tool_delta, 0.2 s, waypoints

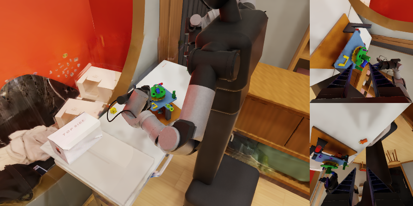R 236 753 1098, -7 79 -61, 100 6 -5, 36. L -26 751 867, 16 52 84, -5 -85 53, 51. Camera 942, 0 68 73, 100 0 0

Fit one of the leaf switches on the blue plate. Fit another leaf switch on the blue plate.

R572550479486524470501 L537497517532503446501
